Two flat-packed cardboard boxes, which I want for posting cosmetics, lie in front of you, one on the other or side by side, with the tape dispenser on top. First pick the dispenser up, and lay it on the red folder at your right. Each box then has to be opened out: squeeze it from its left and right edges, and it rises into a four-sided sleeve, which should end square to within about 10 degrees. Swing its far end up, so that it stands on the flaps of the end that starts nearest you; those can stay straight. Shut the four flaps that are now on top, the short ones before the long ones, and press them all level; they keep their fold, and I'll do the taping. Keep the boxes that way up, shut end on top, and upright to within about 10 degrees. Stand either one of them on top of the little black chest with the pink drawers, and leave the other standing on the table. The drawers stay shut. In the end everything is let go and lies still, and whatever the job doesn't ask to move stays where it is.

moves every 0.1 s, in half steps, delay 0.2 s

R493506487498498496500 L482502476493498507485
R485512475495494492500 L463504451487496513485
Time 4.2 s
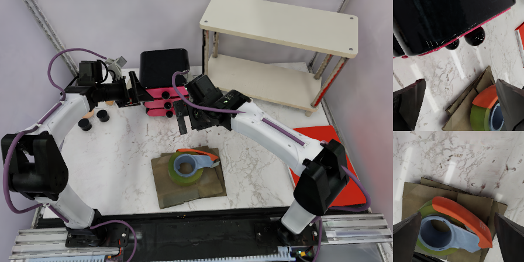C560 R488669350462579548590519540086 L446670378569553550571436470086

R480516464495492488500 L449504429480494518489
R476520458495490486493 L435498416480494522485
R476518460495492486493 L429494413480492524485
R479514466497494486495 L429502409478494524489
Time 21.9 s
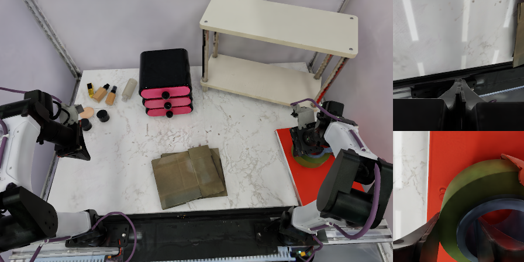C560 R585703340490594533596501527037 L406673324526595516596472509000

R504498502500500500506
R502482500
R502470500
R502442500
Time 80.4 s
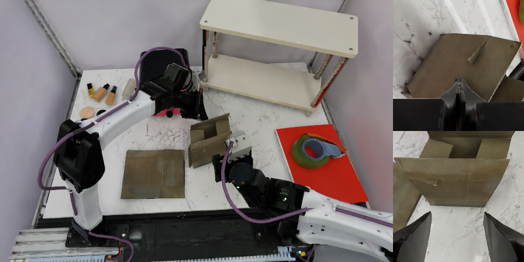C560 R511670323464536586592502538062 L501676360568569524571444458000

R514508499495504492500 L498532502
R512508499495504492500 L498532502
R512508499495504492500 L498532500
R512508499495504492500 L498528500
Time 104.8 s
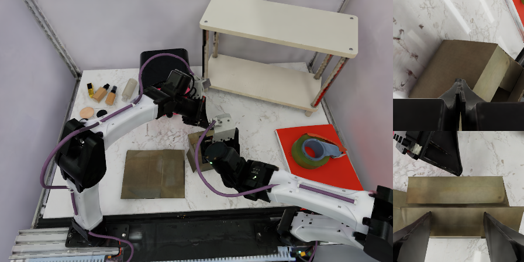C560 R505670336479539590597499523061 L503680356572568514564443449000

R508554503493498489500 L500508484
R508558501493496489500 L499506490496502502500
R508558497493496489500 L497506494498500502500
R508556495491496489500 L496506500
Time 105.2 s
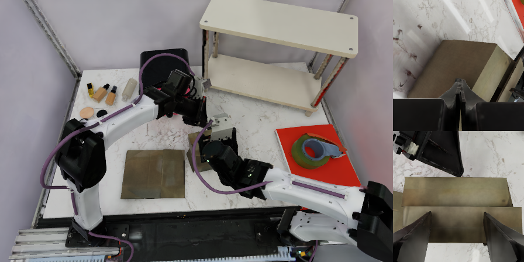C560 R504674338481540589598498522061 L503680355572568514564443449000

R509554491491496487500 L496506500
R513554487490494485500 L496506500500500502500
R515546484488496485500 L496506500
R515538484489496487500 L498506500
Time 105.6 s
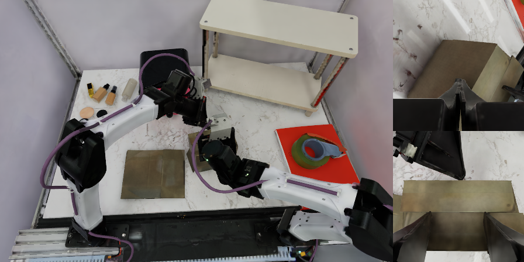C560 R503675340480539590598499522061 L503680355572568514564443449000

R513506485493498491500 L496504502
R509472487496498496500 L496502502
R507450487498498498500 L489484513
R503430490500500502500 L484466520
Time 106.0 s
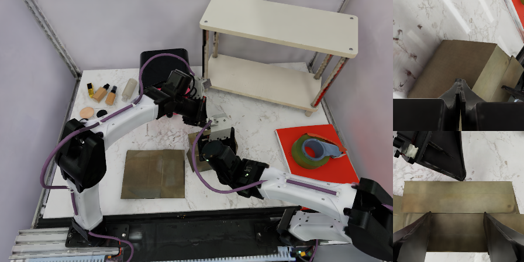C560 R503675340480539590598499522061 L503680355572568514564443448000

R505430491503496506500 L471440529504498502500
R511446493502494504500 L453432535506494503500
R538476500508480503485 L436456504527480507500
R555490511513466505485 L427470473549468509500
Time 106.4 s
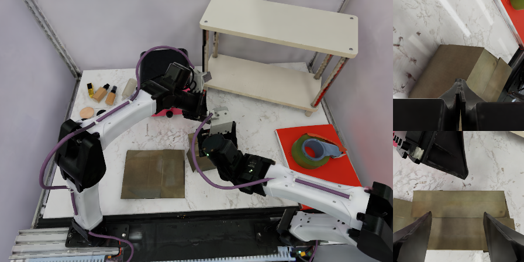C560 R503666340479537590597500522061 L503672358574566516563444446000

R572504519521450508474 L422480441575456509500
R566506520525438512484 L434462446599448504500
R548500519531426513473 L446454465614442499500
R532494515534416515483 L442458484616434496500
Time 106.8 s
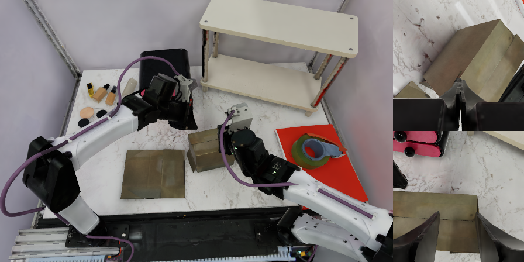C560 R517666343471533590596502529037 L491672348566566535571458444000

R521490510538410514473 L431460491618428494500
R516486502540404516484 L421454492618424492500
R491482489535418513492 L433446511590436491500
R471478475529436509500 L445436530559448486500
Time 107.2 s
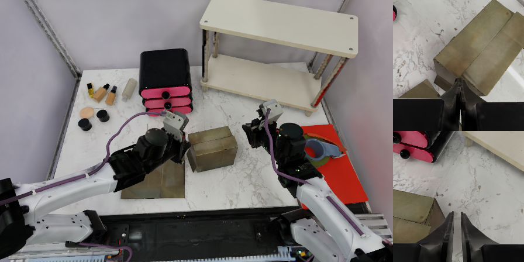C560 R532668351451522585587505549004 L485674335557538572581490442000

R456472462524452504500 L456434541534458482500
R456472464520466502500 L467462529519470488500
R471486473512478501500 L474490517508480497500
R480494478506484499500 L479504512504486502500
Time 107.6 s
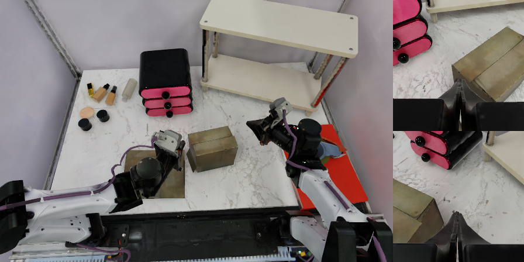C560 R533667352432511573573504568000 L481667335545511589589501455000

R484500479504488500500 L483512508500488504500
R486502483502492500500 L486512505500492504500
R491504489 L490512503498494504500
R496502496 L494508501
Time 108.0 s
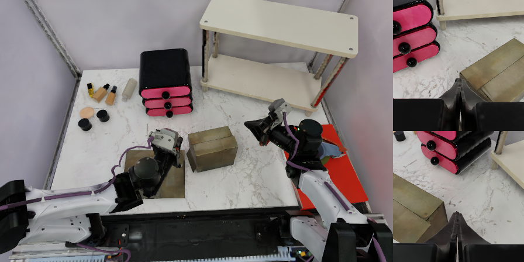C560 R531666350428508569569502572000 L479665337540507591592501460000

L498504500
hold
L502504500
L502504500
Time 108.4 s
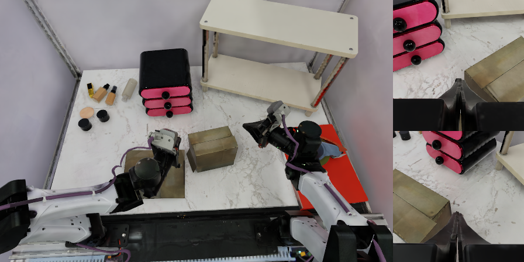C560 R530666349426508567567501574000 L478666337537508592593502462000

L502504500
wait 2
R496530500 L508532497
R492560497 L514560499
R490568497 L514564497
R485572495500500500500 L518560498501500494500
R484558502508502499500 L526540499507498485500
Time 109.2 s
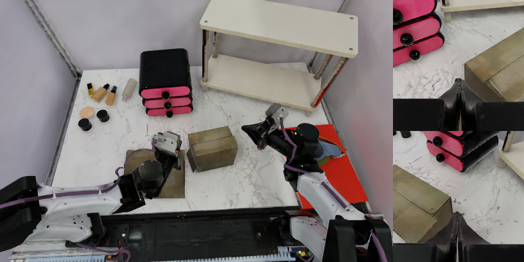C560 R529671348426509566567503575000 L479673337537512592592505462000

R476542500510502501500 L537524504508498481500
R470532499510502501500 L539516506506498483500
R470500501514502503500 L539486508508498479500
R472486503514502503500 L543464510508500477500
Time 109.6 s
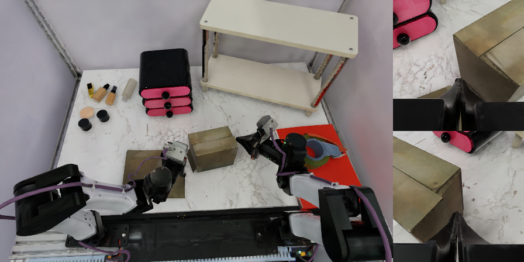C560 R525685346424512564565506576000 L482687337537515592592509461000

R480486498508500503500 L545452508508502477500
R483490494502498504500 L543450504508504477500
R489488491498496504500 L538446498506506477500
R486480485496494504500 L540436496506508477500
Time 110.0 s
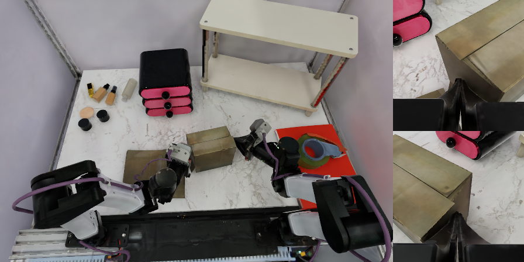C560 R521684345424509564564501577000 L485688338537513592592507461000

R484458485496494504500 L538414498506508477500
R485442487494494505500 L536394498504510480500
R480418496492494505500 L529364505506510479500
R474404503490494503500 L523352510504512481500
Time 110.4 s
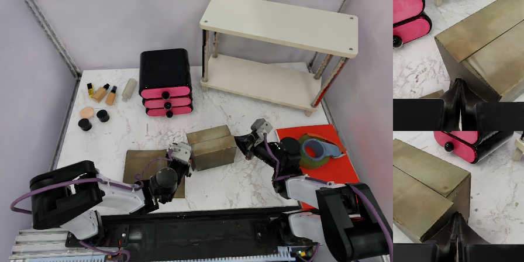C560 R522680345424507565565499576000 L485686338537512592592506462000

R468394505484496504500 L516342521503516486500
R464392504480498502500 L511340527501520490500
R462392506476500502500 L509340527499524494500
R464394506474502503500 L510342523500528498500
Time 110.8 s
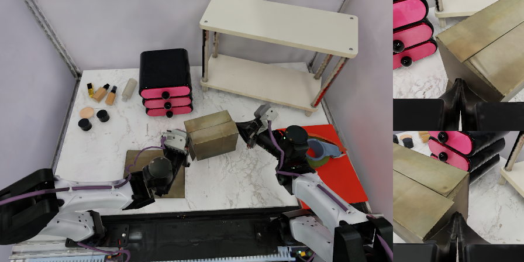C560 R520661349426501567567494574000 L484667341537508593593502463000

R461400512474504503500 L510354523498532500500
R459406516476504502500 L509364525498534502500
R451436529476502502500 L503394534498536502500
R445462538476502502500 L500420536498536500500
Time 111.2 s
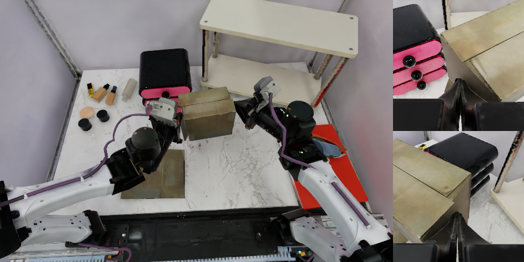C560 R517639353429501570570494571000 L480644349537507593593500463000

R444482540478502502500 L501440534498536500500
R442484546482504504500 L500448538500536498500
R443476552488504503500 L502444544502536496500
R439468556492504505500 L499442550503538494500
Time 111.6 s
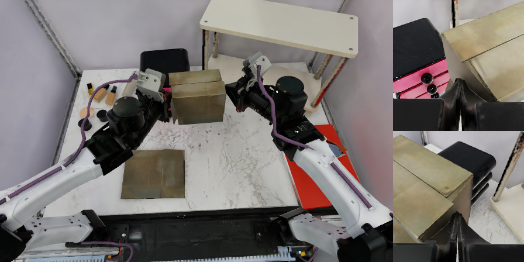C560 R510631360431506572572498569000 L473635358541510591591502459000

R451474537494502505500 L513446531505534493500
R451476537497502506500 L513448529507534493500
R448476543497502506500 L507448533509532493500
R437470558497502508500 L497442549509530493500
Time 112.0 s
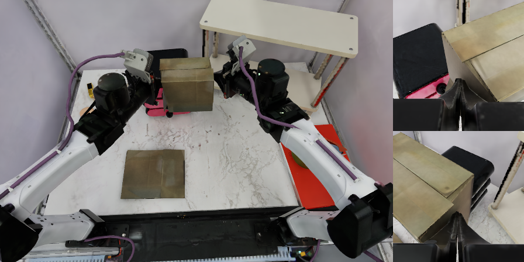C560 R504629370434509575575499566000 L466633369545513588589501455000

R442476540497498506500 L505444534511528491500
R441484538497496506500 L507448531511528493500
R442486542497496506500 L503454534511526493500
R431482557499496508500 L493450551513524493500
